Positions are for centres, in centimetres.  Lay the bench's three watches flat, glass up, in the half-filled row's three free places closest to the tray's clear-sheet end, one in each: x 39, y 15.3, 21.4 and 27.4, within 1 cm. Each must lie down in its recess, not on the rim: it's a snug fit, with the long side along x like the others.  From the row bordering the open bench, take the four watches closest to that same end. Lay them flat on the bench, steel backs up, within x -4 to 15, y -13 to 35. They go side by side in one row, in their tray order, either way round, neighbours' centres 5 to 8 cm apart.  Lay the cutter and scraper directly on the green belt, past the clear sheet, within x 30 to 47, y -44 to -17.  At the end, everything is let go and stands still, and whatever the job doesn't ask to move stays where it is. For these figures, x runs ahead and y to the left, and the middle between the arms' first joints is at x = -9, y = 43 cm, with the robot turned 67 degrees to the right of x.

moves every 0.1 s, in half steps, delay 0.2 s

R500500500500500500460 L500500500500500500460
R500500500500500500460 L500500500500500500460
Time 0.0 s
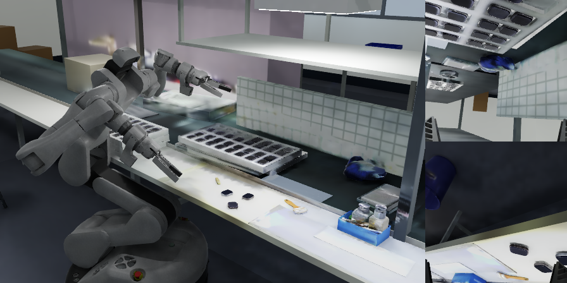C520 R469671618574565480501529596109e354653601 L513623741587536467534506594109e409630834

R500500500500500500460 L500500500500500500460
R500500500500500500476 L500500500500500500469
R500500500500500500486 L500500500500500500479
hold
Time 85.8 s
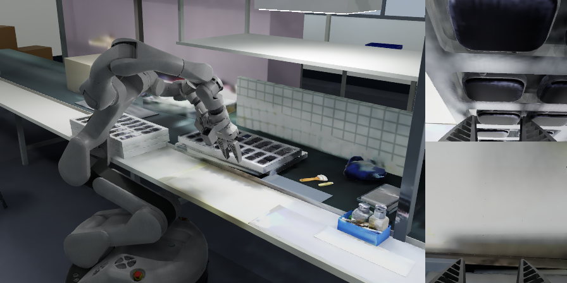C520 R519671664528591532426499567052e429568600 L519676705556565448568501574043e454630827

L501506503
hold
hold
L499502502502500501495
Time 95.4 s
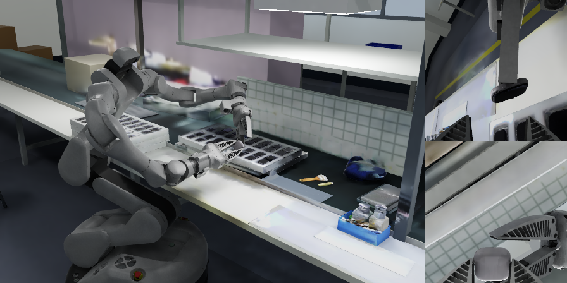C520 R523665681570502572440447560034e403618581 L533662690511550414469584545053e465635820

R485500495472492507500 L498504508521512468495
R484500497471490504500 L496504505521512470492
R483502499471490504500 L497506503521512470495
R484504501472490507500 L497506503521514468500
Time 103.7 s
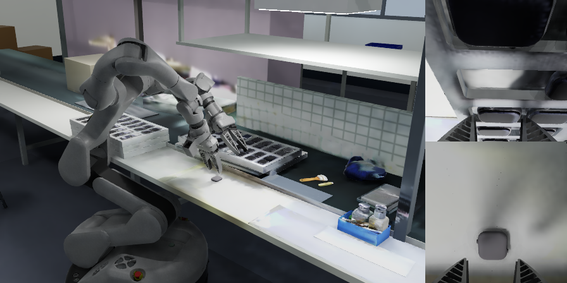C520 R501691682528591531426500567046e432568602 L529675694555566449568500574044e471624819

hold
L502504501
L502504501e498514499
L501504503e498516499
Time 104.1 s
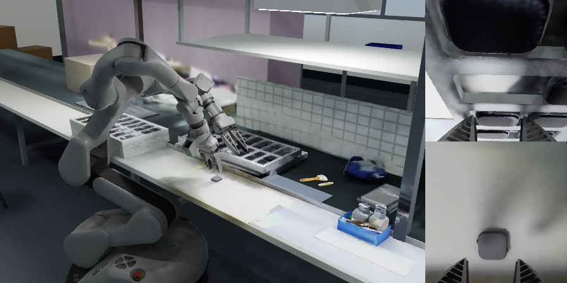C520 R501691682528591531426500567046e432568602 L530676694556566449567500574044e470625819

L502504501
L502504501
L502502501501500498495
L502502501501500498495
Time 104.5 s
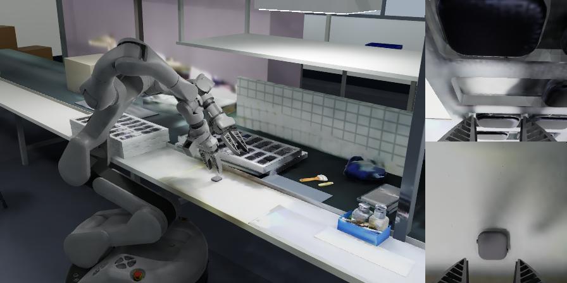C520 R501691682528591531426500567046e432568602 L530676695555565449568501574044e470626819

L502502501500500500492
L500502500500500500495
L500502500500500500495
L500500500500500500506
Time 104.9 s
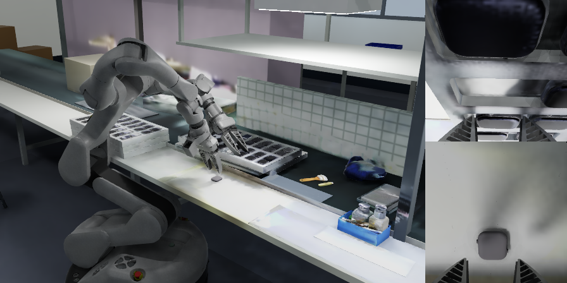C520 R501691682528591531426500567046e432568602 L530677695556565449568500574043e470626819

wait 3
R513488495510502498507 L500484500
R524476491518504495507 L500466500
R530474487524508491505 L503462499493494510500
R529476489527510488500 L505466498485490522500
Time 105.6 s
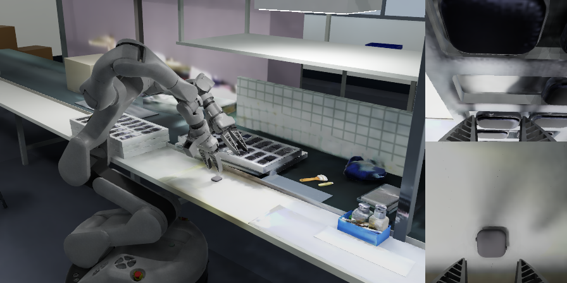C520 R502689682529588536427496568051e428570598 L529674695555566449568501574043e470625819

R525478494527510488500 L511470496480486528500
R521480497529510489500 L510476493478486529500
R520482494529510489500 L510480489478486529500
R520482494528510491500 L506488487479488530500
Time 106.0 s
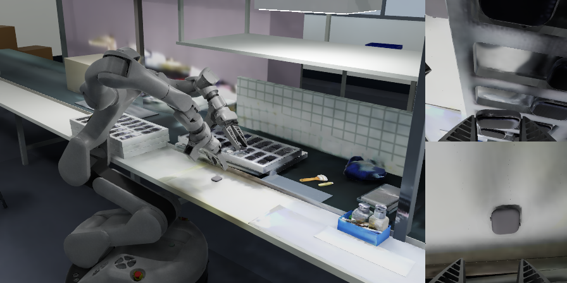C520 R508684680539577550431489571052e418579589 L530668694547569445559522577043e470623819

R522480495528508491500 L508488484479488530500
R523482493529510489500 L510488483479486532500
R523484489529510489500 L511490481479486532500
R523484489528510491500 L513490482478488529500
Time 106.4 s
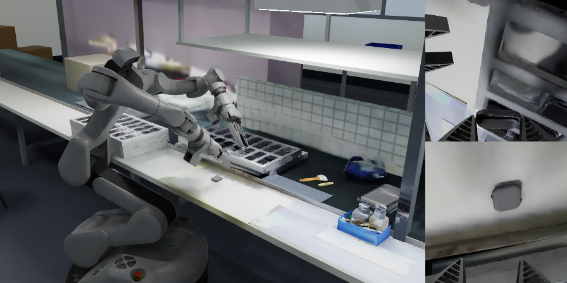C520 R512679679548561563434477572052e407591582 L531667691535570438542548577043e471624819

R524486487528510491500 L511492481478488529500
R521488488527510490500 L510498483479486532500
R519490487527510490500 L508500482479486532500
R518488489528510491500 L508500482479486532500
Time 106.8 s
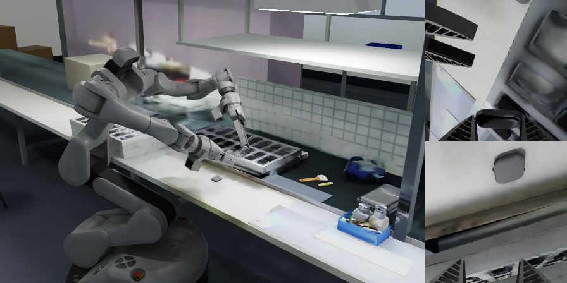C520 R517674677556543571436468570052e400602580 L534666688526567430522566572043e472627817

R518492489528510491500 L508500482479488532500
R520492490527510490500 L509498480479488532500
R518492489528510493500 L511496481479486532500
R518492489528510493500 L510496483479486532500e499510497
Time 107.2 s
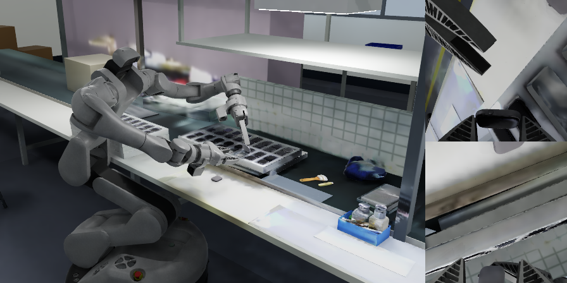C520 R520671676562527574438460567052e398609580 L535666685519562424503577563043e472631816

R518496491526508492500 L509496485479488530500e499508497
R514498493525508494500 L510494487483488527500
R507504494517506497500 L507496490487490518500
R506504496514504498500 L507496490488492516500
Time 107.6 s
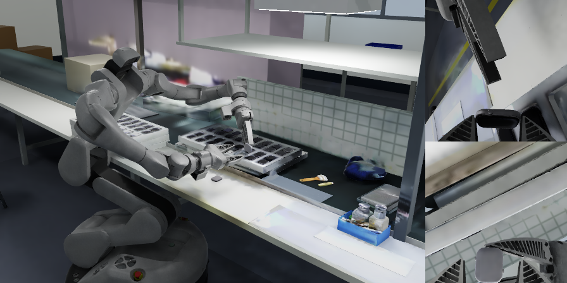C520 R525667674568508573439451562052e400616580 L537665682513554417480583552043e472634816

R511498494516504494500e522520504 L504492491486492520500
R511500496516506494500 L507490490486492520500
R504504500510504498500 L505494494491494514500
R503504499510502498500 L505492494492494512500
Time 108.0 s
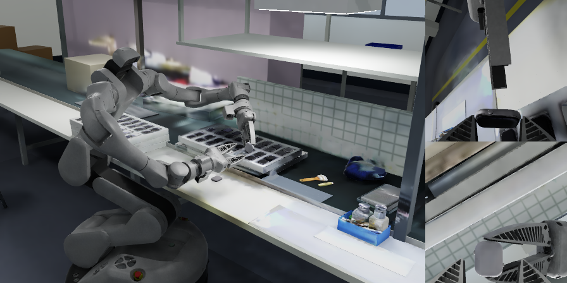C520 R527665673570497571439447559052e403620581 L538665680511549414467584543043e472636815

R509498495512504497500 L505490494490494513500
R508502497512504497500 L507490494490494513500
R505502498510504498500 L507492494490494513500
R503504497507504499500 L504492495492494512500
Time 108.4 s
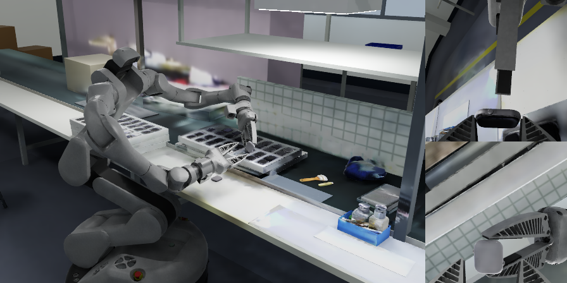C520 R529663673572489569439443555052e406624582 L538663679510544411458583537043e471638815

R503502497507502499500 L503494497494496508500
R505502498 L503494497495496506500
R505502498503502499500 L504492495495496506500
R505500498503502497500 L503494497495498506500
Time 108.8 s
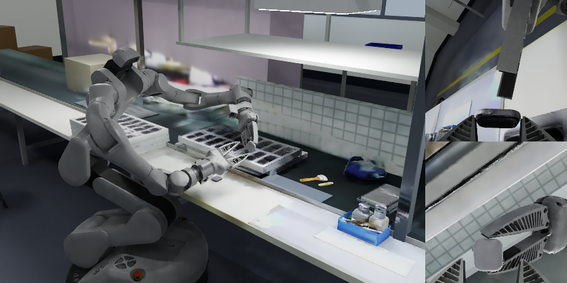C520 R530663672573486567439442554052e407626582 L539663679510542410452582533043e471639814

R503502497 L502492496496498505500
R503504497503500499500 L502494496497498503500
R503500497 L502494496496498505500
R503502499502502501500 L503494497496498505500
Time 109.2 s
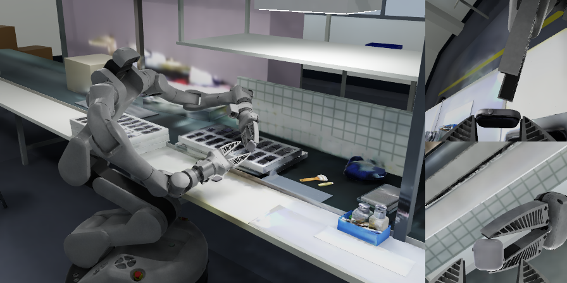C520 R531662672573483567438442553052e408628583 L539663678510541409449581531043e471640814

R503502497 L505494498496496505500
R505500498503502499500 L503494497496496505500
R504500500 L501494498
R503502499503500499500 L501492498497498503500
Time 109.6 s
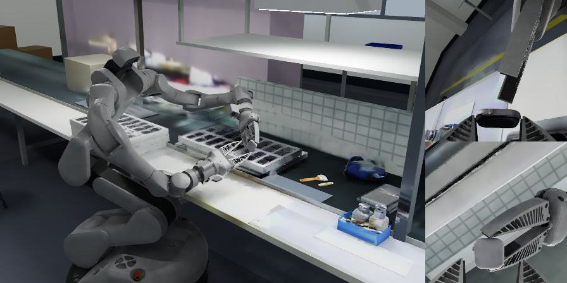C520 R531661672573482566439441552052e408628583 L539662678510539408446580528043e471640814

R503502497504502500500 L502492496496498505500
R503504497 L502494496496498505500
R503502499 L503496497496498505500
hold
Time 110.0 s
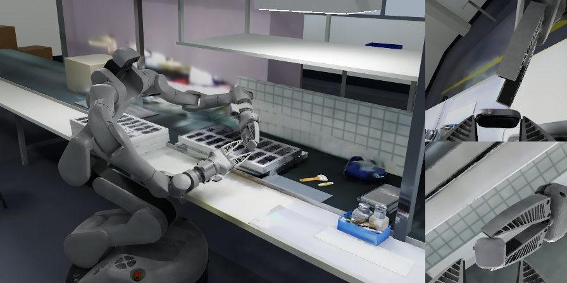C520 R532661671574480565439440552052e409629583 L539662678510537408445579526043e470641814

hold
hold
hold
hold
hold
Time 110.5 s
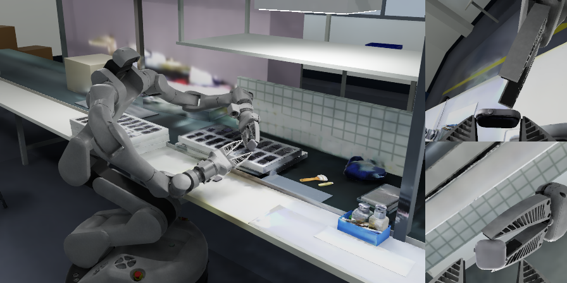C520 R532661671574480565439440551052e409629584 L540661678510537407444579525043e470641814

hold
R510500507
R520498514
R523498517
R520498518
R516498514
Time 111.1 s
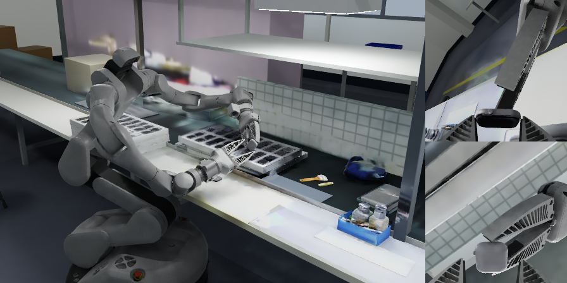C520 R536660674574480565439440552052e412630584 L540661678510536407443579525043e470641814

R511498510
R508500506
R505502504501500498495
R502502501501500498495
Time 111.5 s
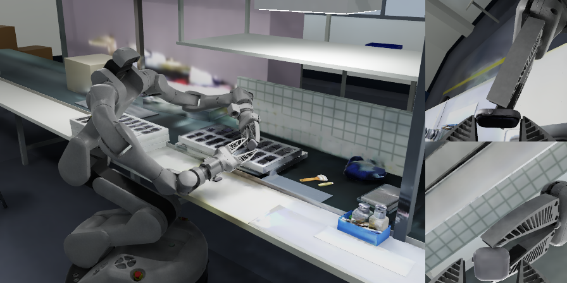C520 R538660676574480565439440551051e415630585 L540661677510536407443579525043e470641814

R498502499500500500492
R498500499500500500492
R500500500500500500492
R500500500500500500492
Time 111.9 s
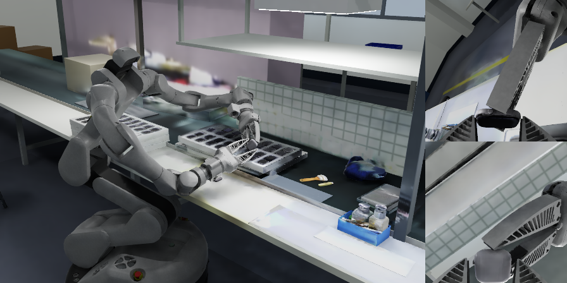C520 R538660676574480564439440551039e415631585 L540661678510536407443579525043e470641814

R500500500500500500492
R500500500500500500492
R500500500500500500495
R500500500500500500495
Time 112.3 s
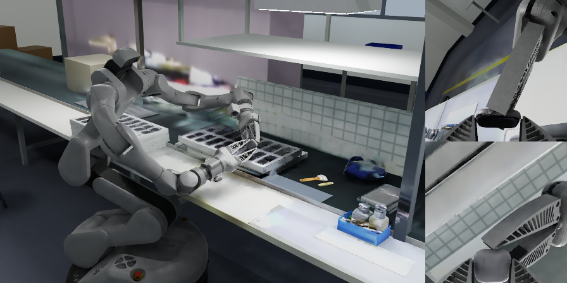C520 R538660676574480565439440551035e415631585 L540661678510536407443578525043e470641814

R500500500500500500506 L500500500500500500514
L500500500500500500513
L500500500500500500508
hold
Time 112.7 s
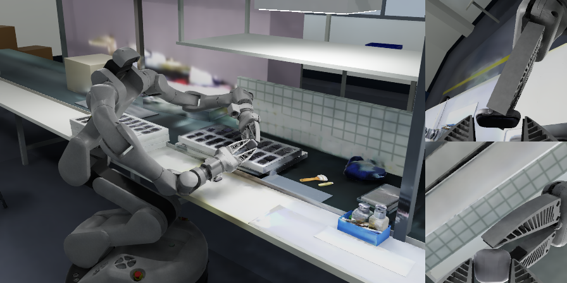C520 R538660676574480565439440551035e415631585 L540661678510536407443578525053e470641814

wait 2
R491500491495498502500 L501500503506504492500
R483502483489496504500 L502498505512506484500
R481496480488496503500 L505500509516508479500
R482498483480494506500 L503500508518512475500
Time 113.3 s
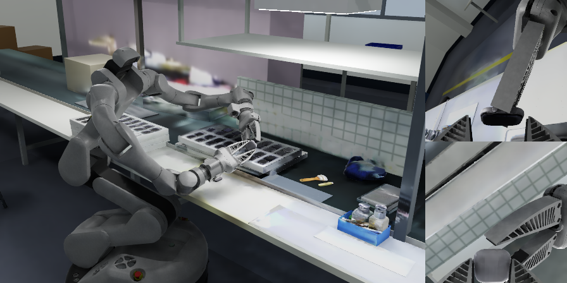C520 R537661674573483566439440553035e413628584 L540661678510539408447580528054e471640814

R479502488474492508500 L505500509521512470500
R483496490472490507500 L508498510521512468500
R482500492472490507500 L504500511521514468500
R484502492471492506500 L505502509521514468495
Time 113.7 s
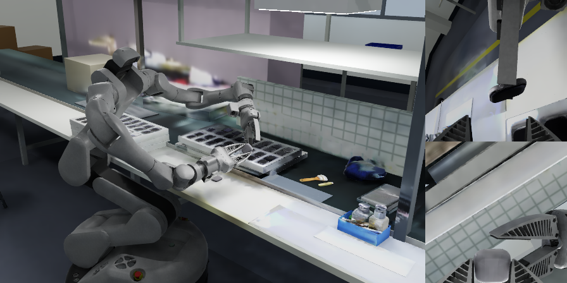C520 R532664672570499571440445559035e406619581 L541662680511549413466584543054e474636813

R485504495471492506500 L503504508521512468495
R483506499472490507500 L503504508521512468492e511466501
R483510499472490507500 L501508507521514468495e513464501
R485512500472490507500 L505502504520512467500
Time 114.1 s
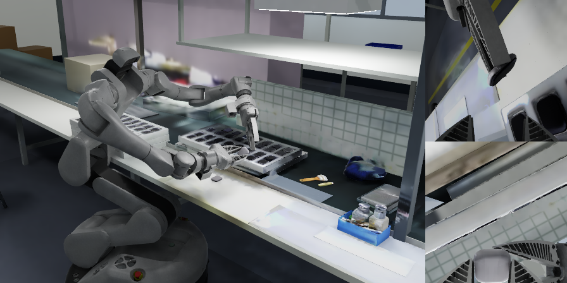C520 R528667671565518573440454565035e402610580 L541663681515558420488581557046e477632812

R484512501472490507500 L502504501521512468500
R483516503470490508500 L499508502521514468500
R483518503470490508500 L501504503521514468500
R485520504472490509500 L499508502521512470500e510472498
